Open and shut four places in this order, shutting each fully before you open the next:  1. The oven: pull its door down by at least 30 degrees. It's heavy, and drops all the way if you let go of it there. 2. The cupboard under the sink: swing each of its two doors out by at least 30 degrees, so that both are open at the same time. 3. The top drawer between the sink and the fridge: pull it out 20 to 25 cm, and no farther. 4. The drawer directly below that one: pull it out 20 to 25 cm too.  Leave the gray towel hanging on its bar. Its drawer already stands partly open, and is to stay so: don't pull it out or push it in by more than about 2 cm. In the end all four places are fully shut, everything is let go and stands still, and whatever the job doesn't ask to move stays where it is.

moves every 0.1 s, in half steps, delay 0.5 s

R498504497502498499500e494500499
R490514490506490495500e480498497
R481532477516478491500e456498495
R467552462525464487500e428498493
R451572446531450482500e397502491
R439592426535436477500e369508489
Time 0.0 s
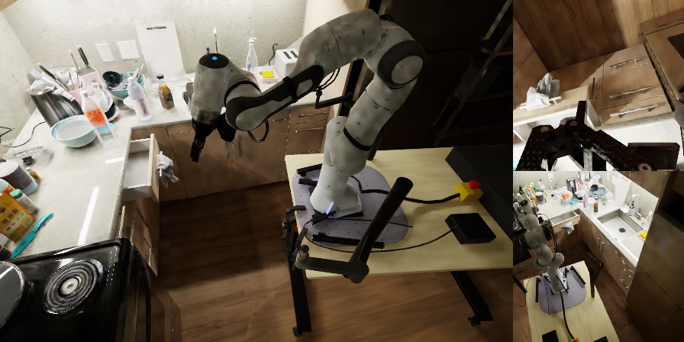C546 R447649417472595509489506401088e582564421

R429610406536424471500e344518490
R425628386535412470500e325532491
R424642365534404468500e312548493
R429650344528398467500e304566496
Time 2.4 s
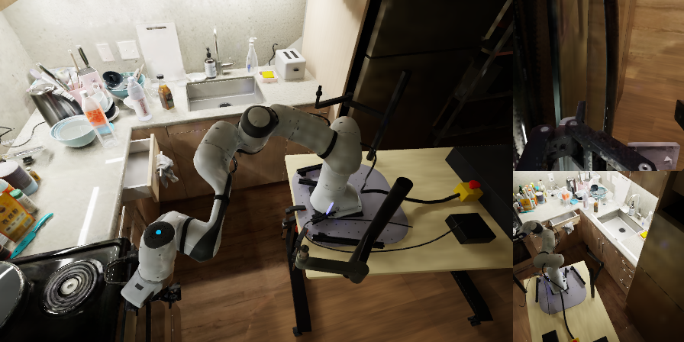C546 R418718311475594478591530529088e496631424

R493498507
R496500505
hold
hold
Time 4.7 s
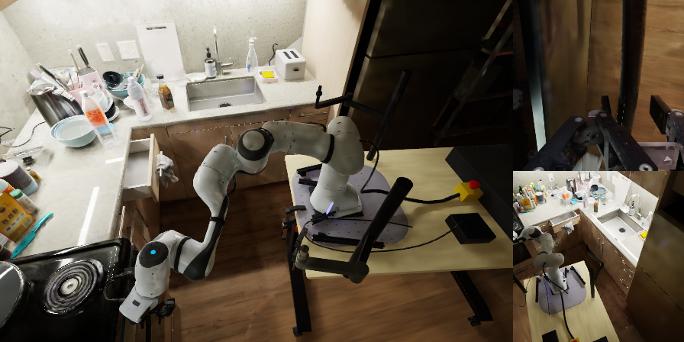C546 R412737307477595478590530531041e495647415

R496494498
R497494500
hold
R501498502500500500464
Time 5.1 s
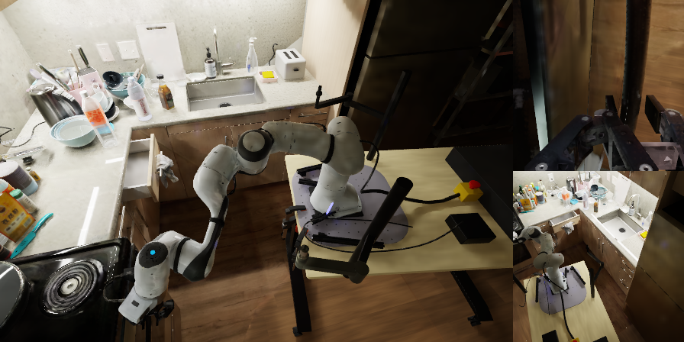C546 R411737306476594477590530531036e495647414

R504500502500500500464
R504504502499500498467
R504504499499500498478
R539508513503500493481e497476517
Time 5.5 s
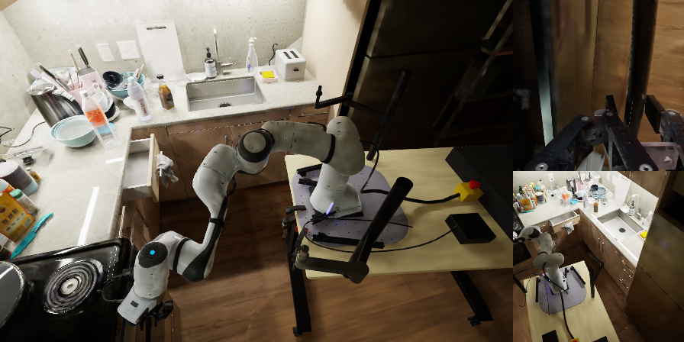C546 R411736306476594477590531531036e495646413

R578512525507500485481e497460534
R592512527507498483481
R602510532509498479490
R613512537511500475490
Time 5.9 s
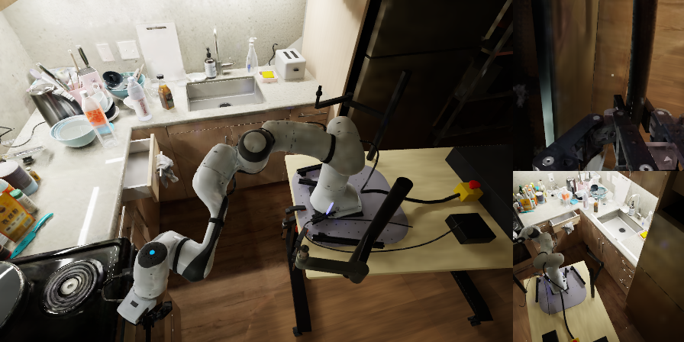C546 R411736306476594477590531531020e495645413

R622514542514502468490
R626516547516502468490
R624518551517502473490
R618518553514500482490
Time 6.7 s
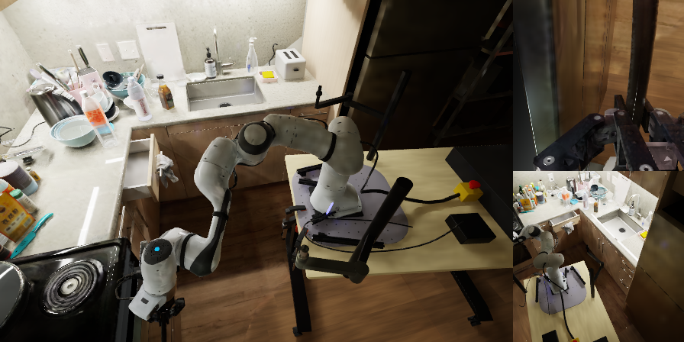C546 R424738309487597478593520531018e495640418

R573512546501502514490
R569514544500504517490
R564514540498504521490
R555516534496504522490
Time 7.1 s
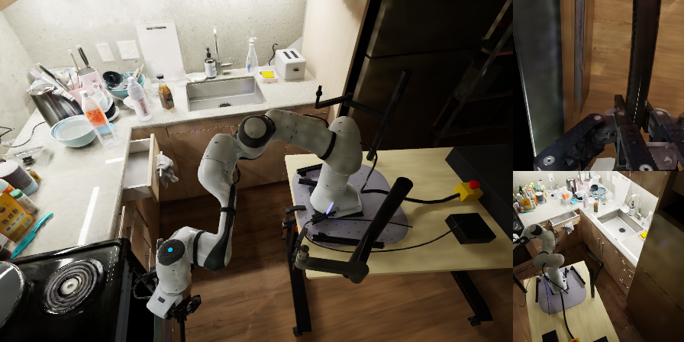C546 R437741312492598481594514531018e495637423

R548516529496504522490
R544518523495504521490
R541522519493506517490
R539526516493506515490
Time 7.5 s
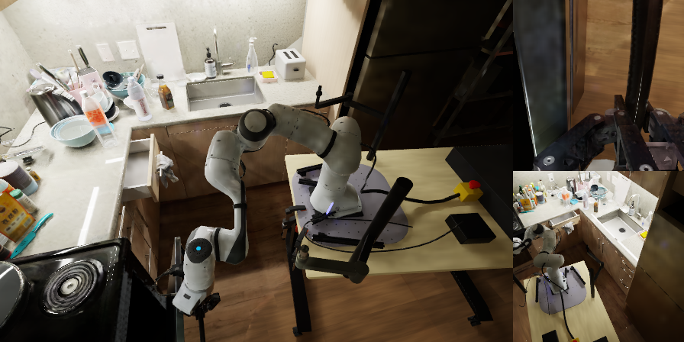C546 R451747316488597480593518531018e495634429

R538530515494508512490
R534530513493508510490
R534532510491510509490
R533532508490510507490
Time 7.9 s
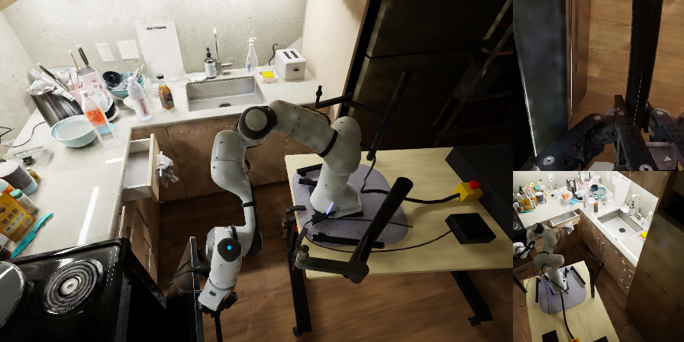C546 R462753319479595478591527530018e496631430

R533532508490510507490
R532532506489512505490
R531532505489512505490
R525528504490512503490
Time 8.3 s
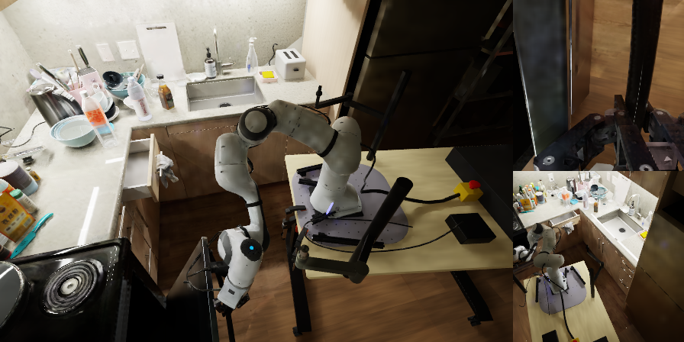C546 R471759321472593476589534530018e495632430

R521524502488512501490
R510514500489510498490
R502506496488510494490
R494498495490510493490
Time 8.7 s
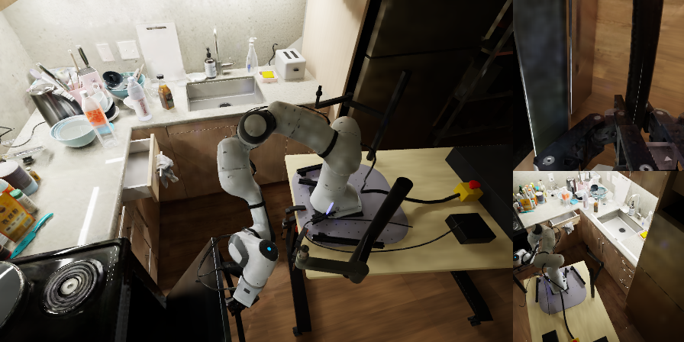C546 R479765323466590474586541530018e495633429

R487494492490510490490
R485492493490510490490
R484490492490510490490
R484490492490510490490
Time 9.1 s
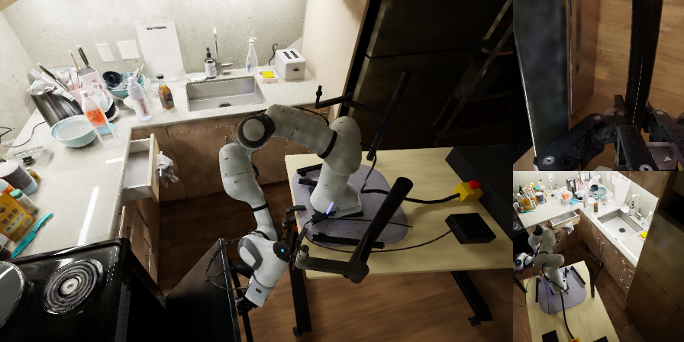C546 R484770324461588473584546529018e495637429

R484490492490510490490
R484490492490510490490
R484490492490510490490
R468472486487514485490
R449454480484518482490
R439448477485518479490
R431444476485518479490
R411434473486514478490
R393426469488512477490
R372414467490510475490
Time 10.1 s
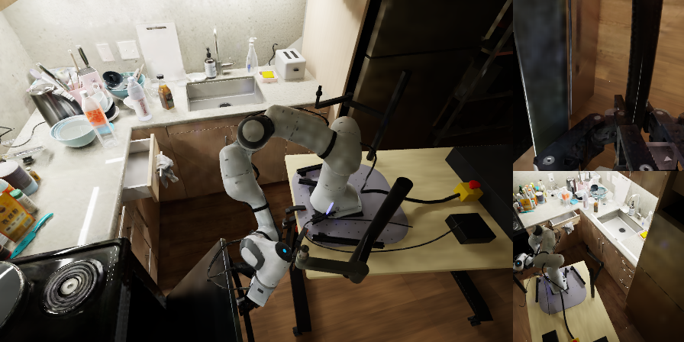C546 R485770324461588473584546529018e495638429

R383422469488506479490
R373418468488504479490
R366418469490504480490
R378428472488504484490
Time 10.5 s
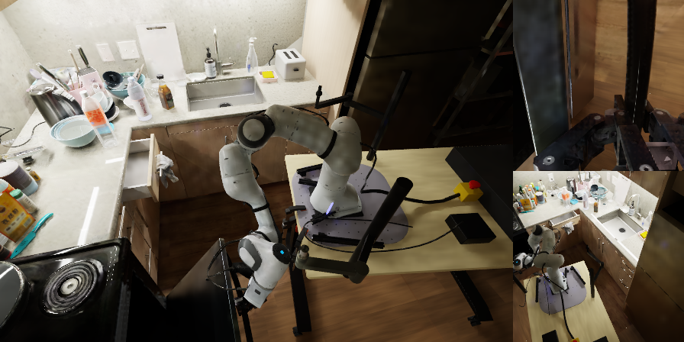C546 R484768324463590476587543526018e495636428

R371424472490504483490
R367424473493502483490
R379434477491502487490
R373432478492502486490
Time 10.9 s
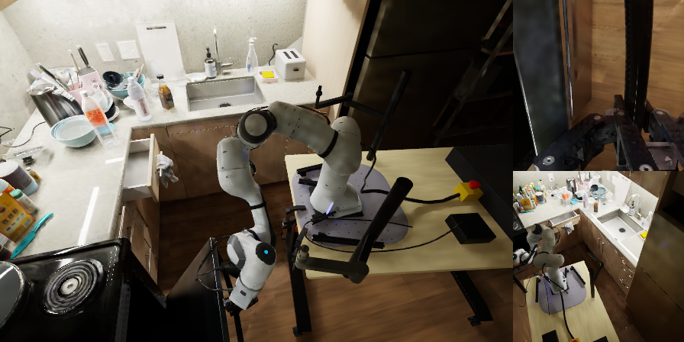C546 R477763322468592478590537525019e495632428

R394444483491502491490
R380438481495502489490
R367438480498502487490
R377446483497502490490
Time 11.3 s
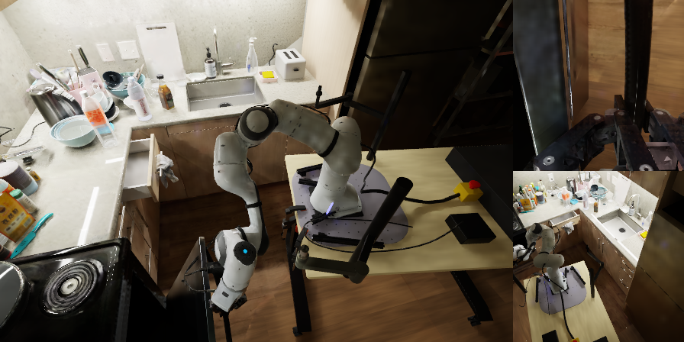C546 R468756320476595480592529525019e496630428

R368448482499502488490
R361448482501500487490
R347444480502500486490
R365454484500500490490
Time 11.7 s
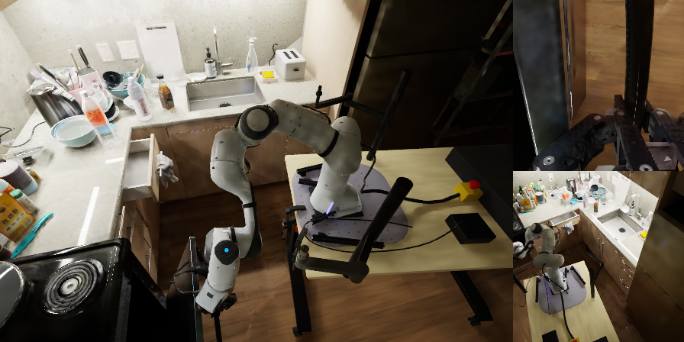C546 R460751318483597481594522527019e496629428

R362454484501498492490
R383462489
R369458486
R358454485500496500490
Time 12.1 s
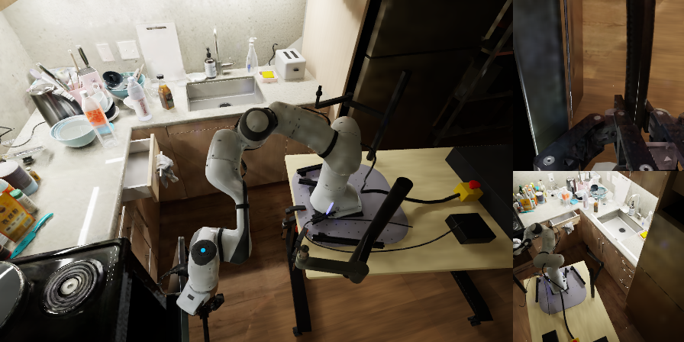C546 R452747316489598482595516527018e495631427

R352450484
R338446482497496517490
R359452486495496521490
R348448485491498531490
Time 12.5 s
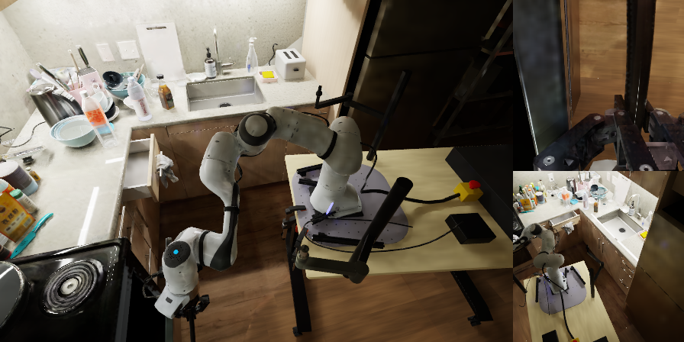C546 R443743314496599483596508527018e495635423

R359452486491500531490
R356456486489500535490
R351460485488500541490
R353462485488500541490
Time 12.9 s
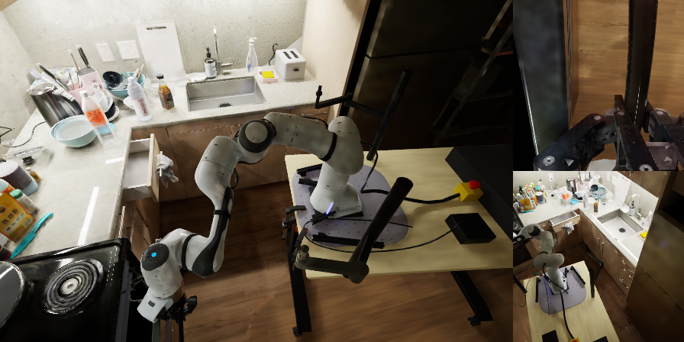C546 R434740311501599485595504530018e495638417

R359466486488500541490
R371470490490500537490
R383476491492500533490
R392478494492502530490e503518470
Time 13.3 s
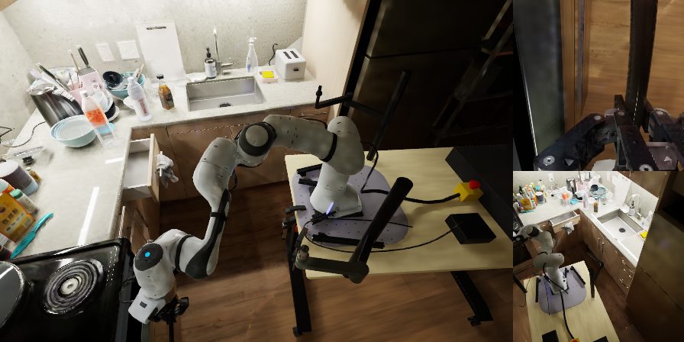C546 R427738310496599484595509531018e495639415

R396476496493502527490
R397472498494502526490
R400468501496502522490
R399466504496502522490
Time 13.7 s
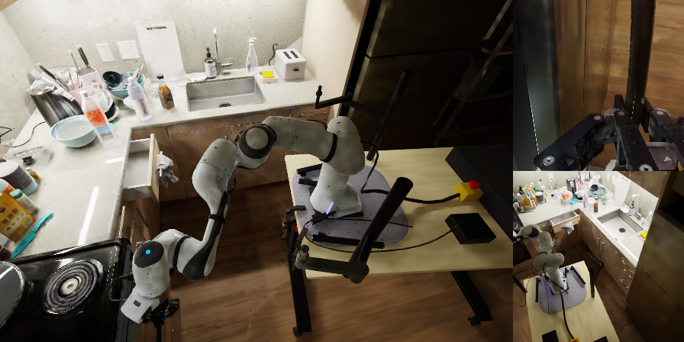C546 R419736308487597480593519530018e495640413

R395466505496502522490
R412472505497502517490e506518471
R426478504498500514490
R439480505499500513490
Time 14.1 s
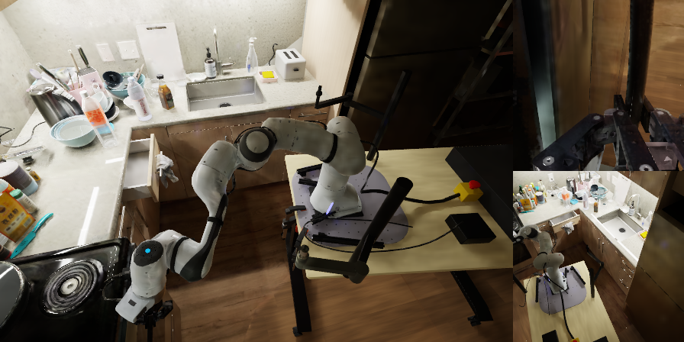C546 R412735306480595477592527529019e496641411

R449482505501500512490
R458482503501500512490
R464482504501500509490
R471484504503500508490
